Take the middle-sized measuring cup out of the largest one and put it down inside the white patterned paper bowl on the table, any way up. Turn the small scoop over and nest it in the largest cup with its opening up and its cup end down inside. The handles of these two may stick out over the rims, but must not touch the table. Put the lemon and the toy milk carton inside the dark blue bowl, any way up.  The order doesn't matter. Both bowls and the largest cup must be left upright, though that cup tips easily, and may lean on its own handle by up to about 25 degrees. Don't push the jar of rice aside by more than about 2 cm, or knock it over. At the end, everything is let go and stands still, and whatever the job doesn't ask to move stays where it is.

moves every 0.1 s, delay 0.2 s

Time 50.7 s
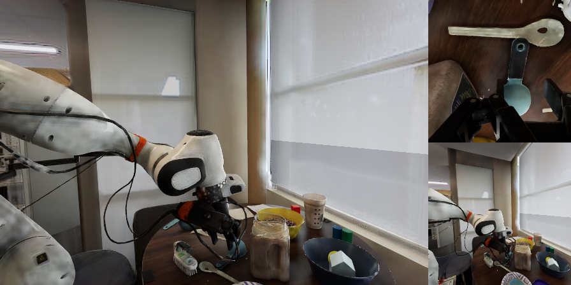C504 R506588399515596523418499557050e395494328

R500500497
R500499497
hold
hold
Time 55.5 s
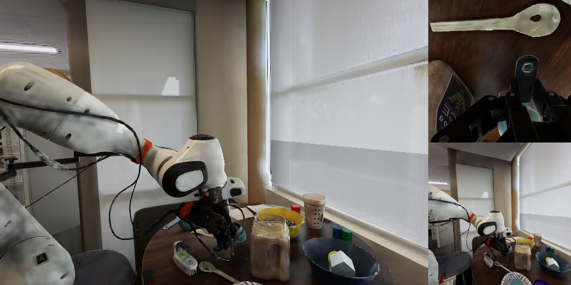C504 R506588406516596521425498566022e398492334

R491470555494552505490
R499485558494554505490
R510503560494555504490
R519514561494556502490
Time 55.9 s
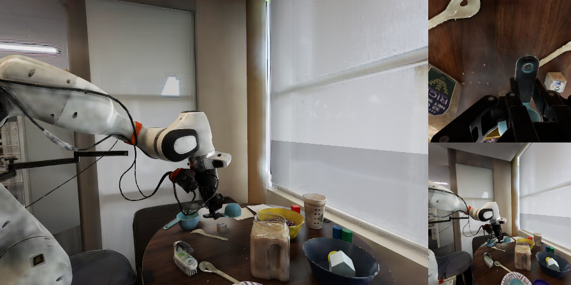C504 R500574422518598512459496591022e396491340

R528528562494556500490
R535536562493556498490
R539541561493555496490
R540543561493554494490
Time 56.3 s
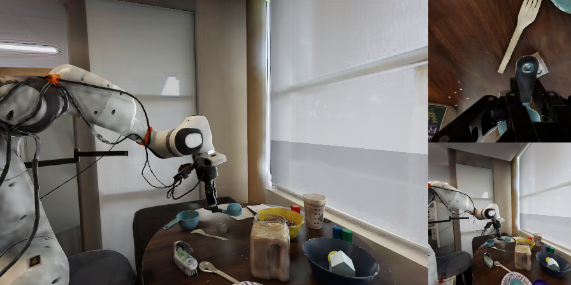C504 R501579442518598500512497599022e406489358

R536540553494546494490
R531537545495538494490
R523529529496526495490
R516520517496516495490
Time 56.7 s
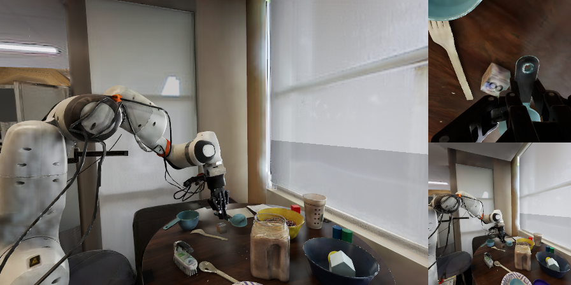C504 R510594459518598487558500582022e423494378

R510509506496510496490
R500500500500500500490
R500500500
hold
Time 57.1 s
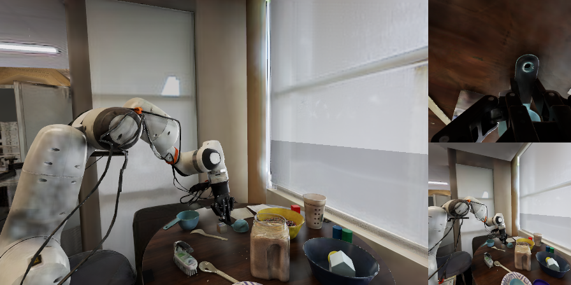C504 R513602465517597484568500574022e430500387

hold
R500500500500500500525
R500499500500500500525
R500492500499500499525
R500485500498500497515
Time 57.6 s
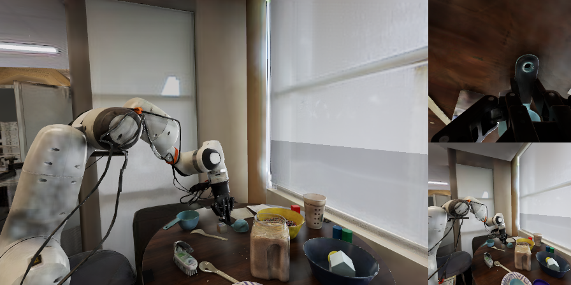C504 R513602465517597484568500574026e430500387

R499476501493500492506
R499469500488500487500
R498471498481502479500
R498476499477502474500
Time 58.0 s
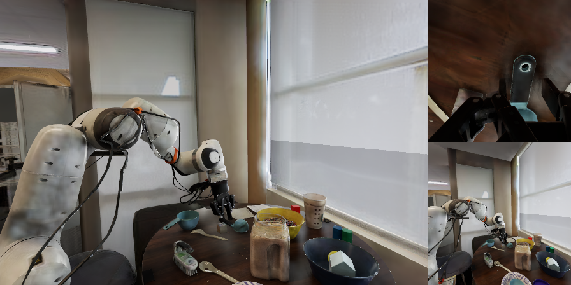C504 R513600466520596482567500575046e429500388

R499482499475503471500
R502487501474503470500
R505490502476503471500
R508491503478503472500
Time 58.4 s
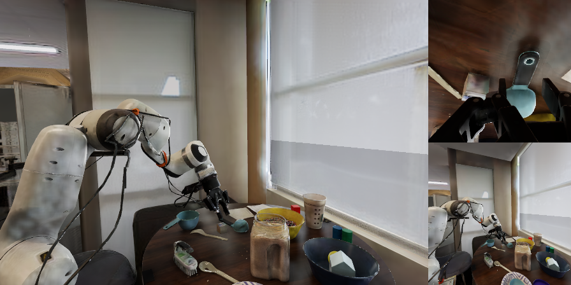C504 R511595466538586465566502575046e426500391

R509496503485503478500
R510499503490503483500
R510501501495502489500
R510502500497502492500
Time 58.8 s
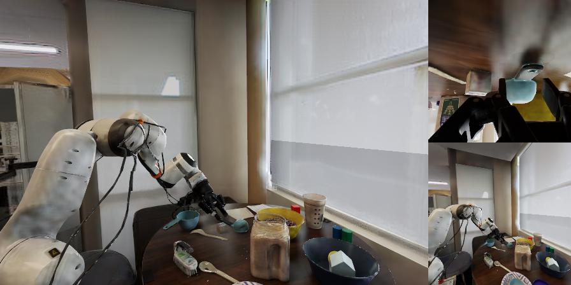C504 R509597466557563447566504575046e424506402

R509500500499502493500
R507499501500502494500
R506498501500501494500
R505499501500501495500
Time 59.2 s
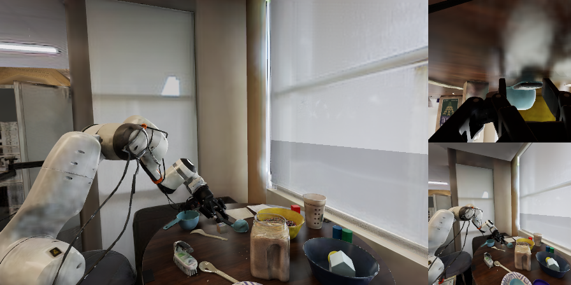C504 R510601466559559444567503574046e425509405

R505499501500501495500
R505499501500501495500
R505499501500501496460
R505499501500501496460
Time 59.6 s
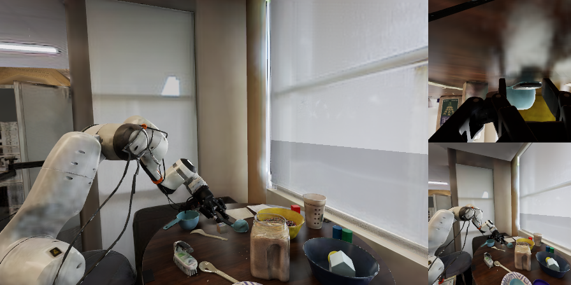C504 R511601466559558444567503574046e425509406

R505499501500501496460
R504499500500501496468
R503500500500501496478
R503500500500501496478
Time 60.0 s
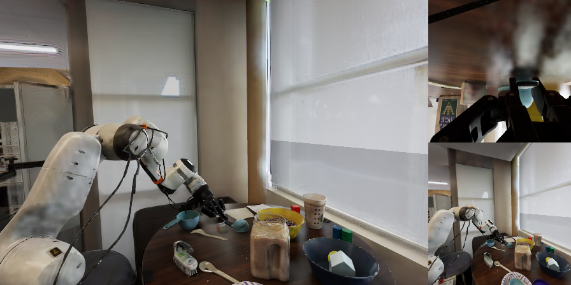C504 R511601466560558444567502574022e425509406

R503500500500501497478
R502499499
R502499499
R502499499
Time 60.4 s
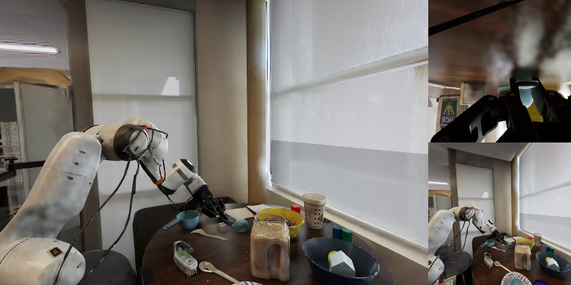C504 R511601466560557444567501574022e425510406

R502499499
hold
hold
hold
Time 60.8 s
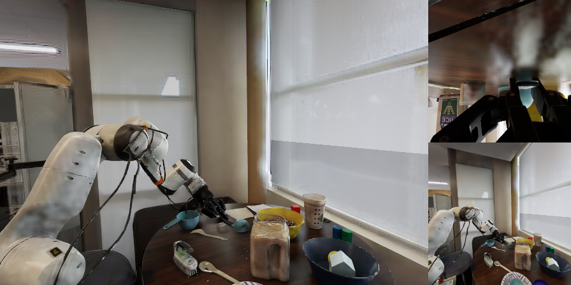C504 R512601466561556444568500574022e425510406

hold
R500490500
R500480500
R499459499500500504490
R498439498501500508490
R495428493503498519490
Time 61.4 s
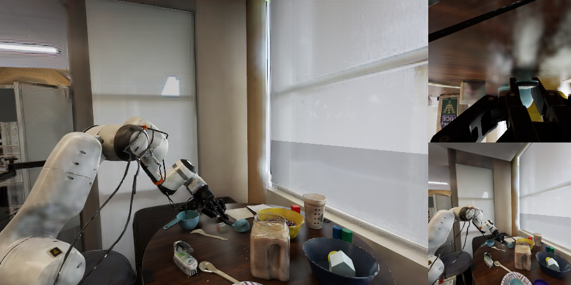C504 R512600466561556444568500573022e425509406

R491424488505498529490
R488427483508496538490
R486432481509494544490
R485437481511492547490
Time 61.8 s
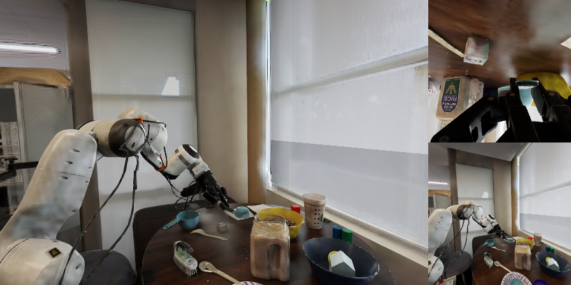C504 R512583465551565444567510573022e425506401

R484440484513491548490
R483445488515490547490
R482448492516489547490
R481456498518488546490
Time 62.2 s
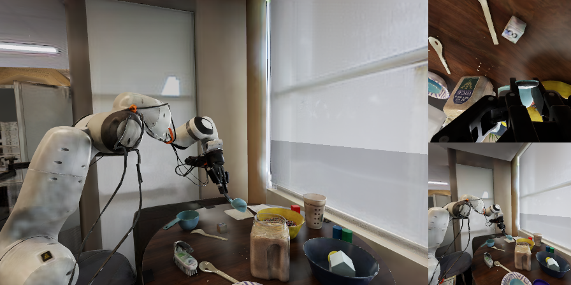C504 R509565457518586453556531577022e429503394

R481463503519488545490
R479474507521488544490
R478481509523489544490
R475489511525490543490
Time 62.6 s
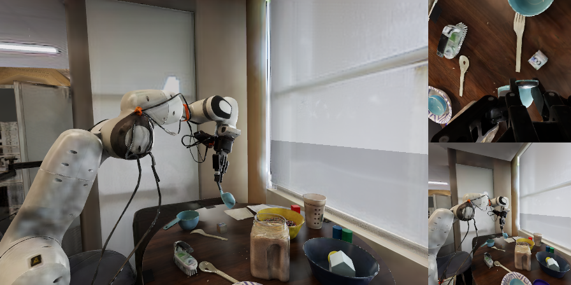C504 R503553452478592466533539586022e439508393

R473494511527490542490
R469500511528491540490
R464504511528493538490
R462505510525494533490
